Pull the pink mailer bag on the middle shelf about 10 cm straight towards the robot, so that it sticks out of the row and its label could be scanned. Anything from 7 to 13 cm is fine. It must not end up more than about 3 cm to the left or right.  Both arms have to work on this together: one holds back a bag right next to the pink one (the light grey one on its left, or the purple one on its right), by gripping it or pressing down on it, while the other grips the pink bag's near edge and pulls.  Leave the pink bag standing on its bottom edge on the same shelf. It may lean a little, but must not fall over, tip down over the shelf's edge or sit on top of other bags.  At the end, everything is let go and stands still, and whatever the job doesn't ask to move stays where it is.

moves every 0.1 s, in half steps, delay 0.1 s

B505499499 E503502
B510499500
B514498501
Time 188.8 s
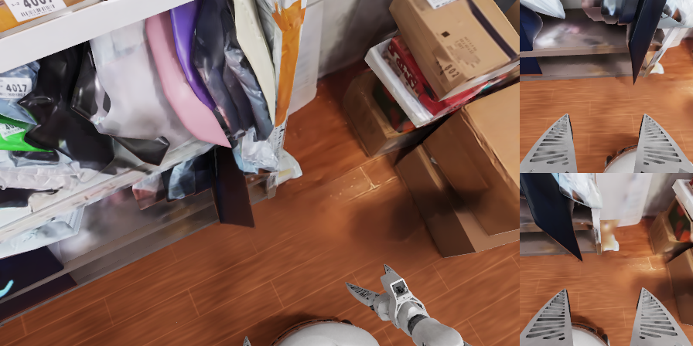C572 R579773256481586547592499540119e617669143 L475775206478587545592503540119e513669095 E500533

B518498502
B520497502
B521497502
B522496502
B522496502
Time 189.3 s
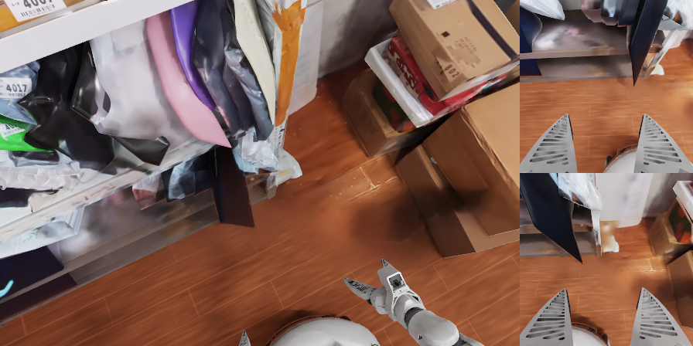C572 R578773260481586547592499540119e616669147 L473775210478587545592503540119e512669099 E500533

B522496502
B522496502
B521496502
B521496502
B521496503
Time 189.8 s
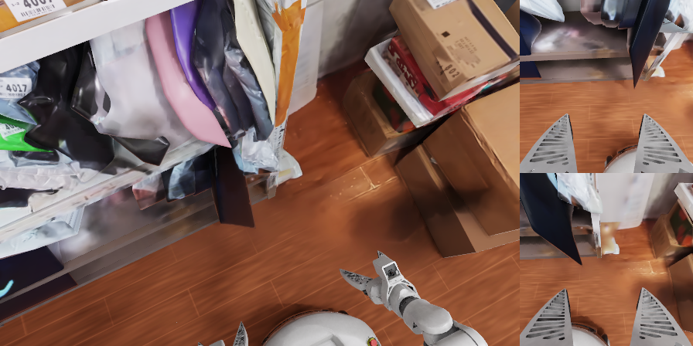C572 R575773266480586547592499540119e614669153 L471775216478587545591503540119e510669105 E500533

B521496503
B522496503
B522496502
B522496502
B522496502
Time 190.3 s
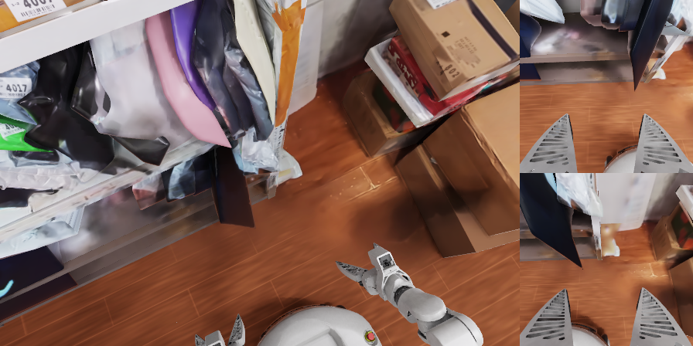C572 R573773272480586547591499541119e612669159 L469775221478587545591503541119e509669110 E500533

B521497503
B521497503
B521497503
B521496502
B522496502
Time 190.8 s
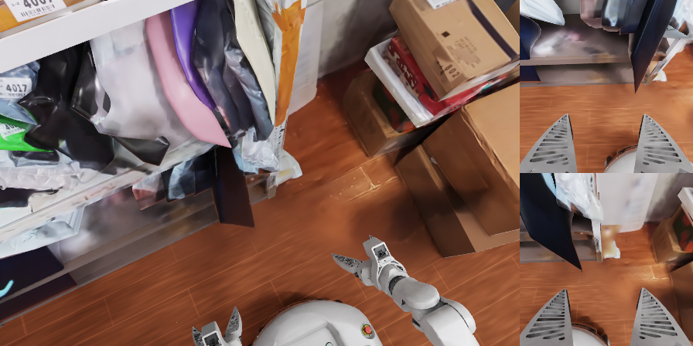C572 R570773278480586546591499541119e610669165 L467775226477587544591503541119e507669116 E500533

B522496502
B522496503
B522496503
B521496502
B521496502
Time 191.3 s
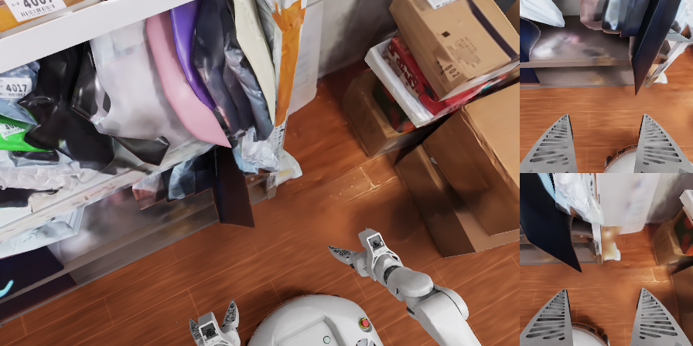C572 R568773284480586546591499542119e608669172 L464775232477587544591503542119e505669121 E500533

B521496502
B521496503
B521496503
B522496503
B522496502
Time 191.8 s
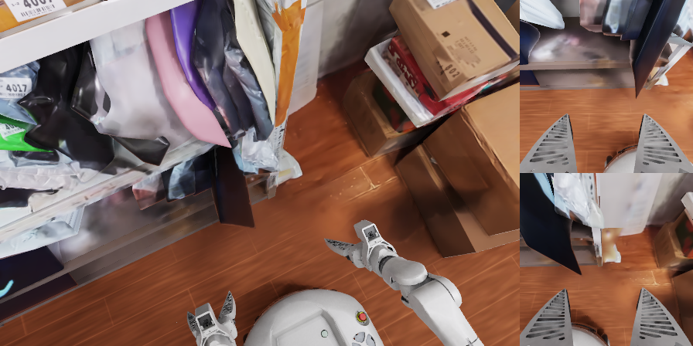C572 R565773289479586546591499542119e606669178 L462775237477587544590503542119e504669127 E500533

B522496502
B522496502
B521496502
B521496503
B521497503
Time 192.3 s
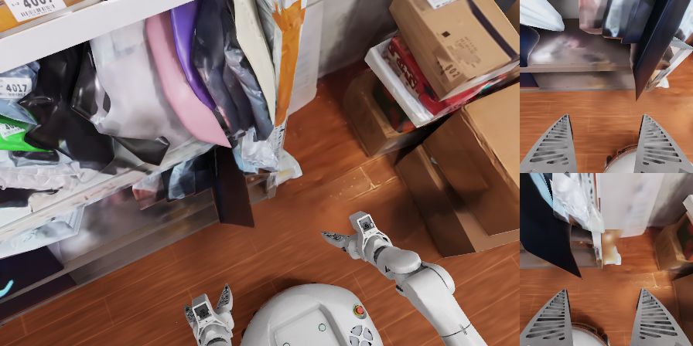C572 R562773295479586546590499543119e604669184 L460775242477587544590503543119e502669132 E500533

B521497503
B522497502
B522496502
B522496502
B522496503
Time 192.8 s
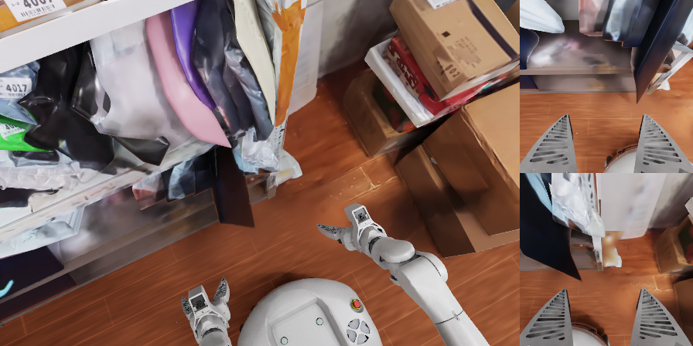C572 R560773301479586546590499543119e602669189 L457775247476587544590503543119e500669137 E500533

B521496503
B521496503
B521496502
B516497501
B512497501
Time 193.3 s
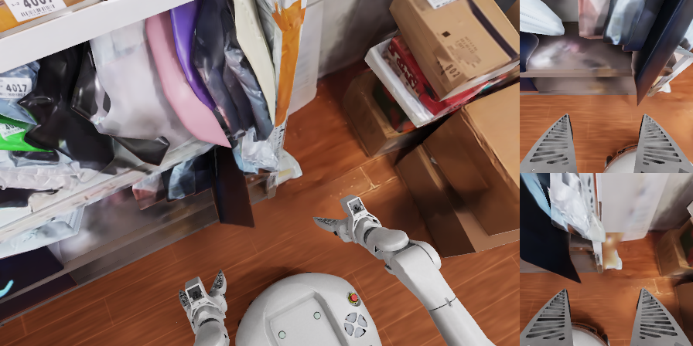C572 R557773307479586546590499544119e600669195 L455775252476587544590503544119e498669143 E500533

B507498501
hold
hold
hold
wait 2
R492490498504498502460 L502486501502500501460
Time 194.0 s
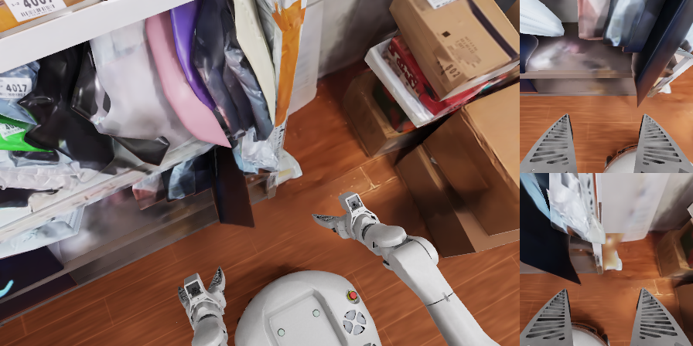C572 R556773308479586546590499544119e599669197 L454775254476587544590503544119e498669144 E500533

R485478495506498501460 L501472503505500503460
R465456489514494503478 L504444506512502504460
R451438487521492504500 L504420509515504505460
R438422485524492505500 L504396513519504507460
R432412484529492505500 L507388517521504508460
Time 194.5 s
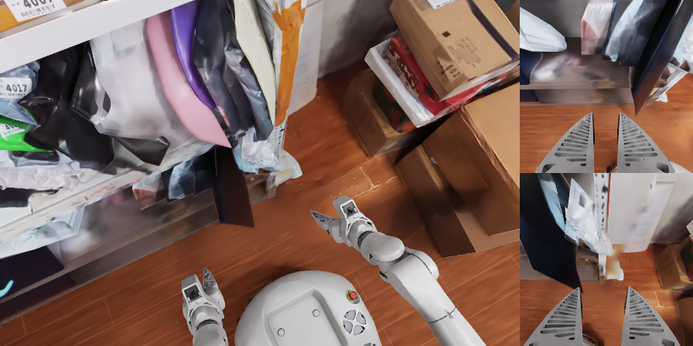C572 R548762307474580554588496548077e601667189 L454760257473581552590502543034e500668138 E500533

R427406486530490506500 L507384521521504508473
R428408489529490505500 L505382527523504507493
R427408495529490505500 L502382532523504507500
R425408498530490506500 L496384534522504509500
R422410504530490506500 L493384541522506509500
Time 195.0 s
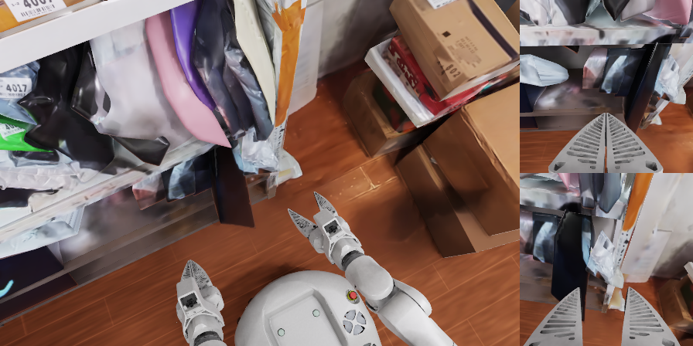C572 R528739304465562570584487553077e604664178 L454731264470568567591501540000e504665129 E500533

R421410506530490506500 L493384546522506509500
R418412513530490506500 L488384550522504509500
R414412520530490506500 L488384555525504508500
R411414527530490506500 L485386562525504508500
R411414531530488506500 L481388564524504510500
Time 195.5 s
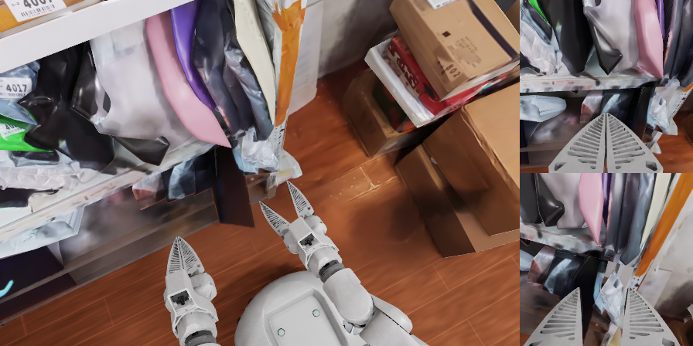C572 R507717306456541580580477556077e603664179 L451702275468551580593500537000e502664128 E500533

R412420537530490506500 L480392566522504509500
R417426541529490505500 L482398567522504509500
R428442538524492505500 L482416558519504507500
R440450535520494505500 L486434551515504505500
R458466526513496504500 L489456535511502505500
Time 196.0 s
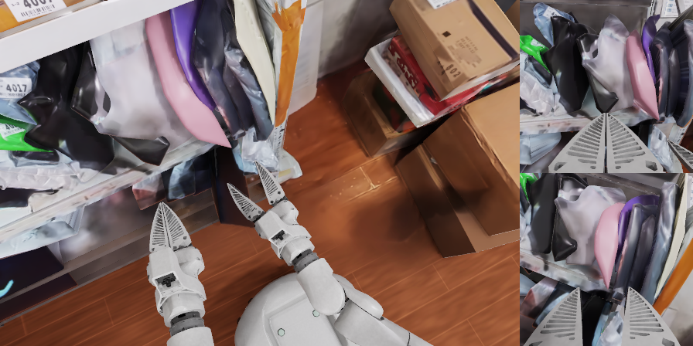C572 R488702314448521583576468556077e597667189 L447679290468534588594500534000e498667136 E500533

R471474519510496503500 L492470525507502504500
R485486508506498501500 L498488513
R492490503 L499496506
R496494500
R497496501
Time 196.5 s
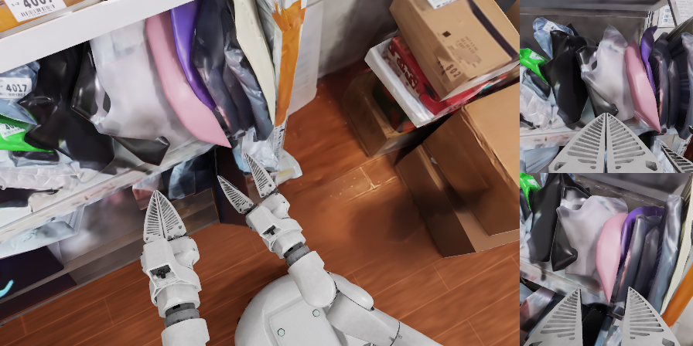C572 R483698318446516583576466556077e595668193 L446674294468530590594501533000e496668139 E500533

R497496501
R497496501
R498496499
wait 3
R495500506 L498488508
R492500512 L496474516503500499500
R487502522 L490448538506500501500
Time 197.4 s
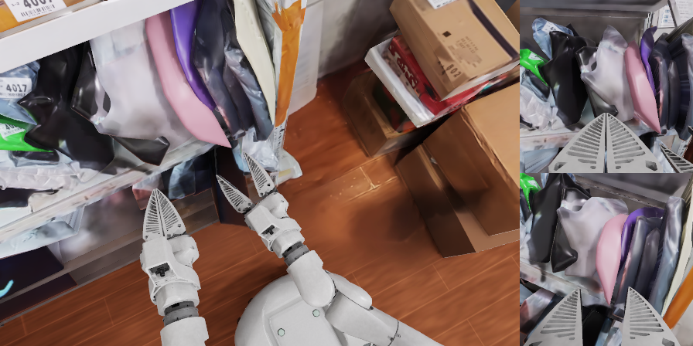C572 R482698318446515583575466556077e594668194 L445673295468529590594501533000e494668142 E500533

R482504531 L487428554506502501500
R479504537 L480414575507502504500
R477504538 L477406587507502504500
R477504538 L471408595507502504500
R479504538 L468410600508500502500
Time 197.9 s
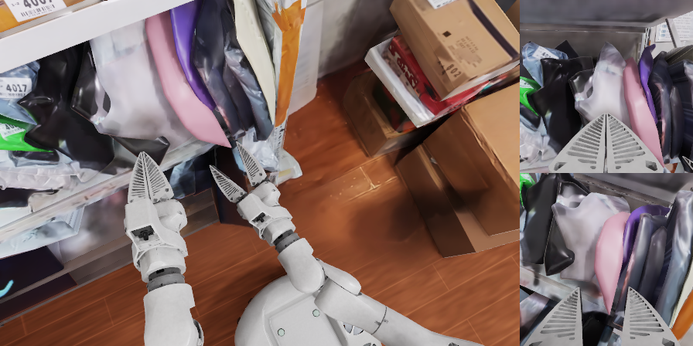C572 R477698325446515583575465556077e588668200 L441656311470524592595501531000e486668160 E500533

R478504536 L469420607506500501500
R478504536 L468424609505502503500
R480504535 L463434611
R482504531 L462440613
R484506528 L462452613
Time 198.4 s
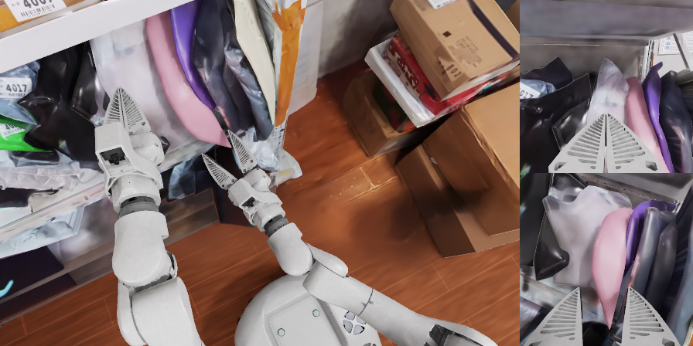C572 R472699333446515583575465556077e582667208 L433640338471521593595501530000e475660187 E500533

R488504525 L460464607
R489504521 L465488588
R491504518 L471502568
R493504519 L481512542
R495504520e497498523 L488514523
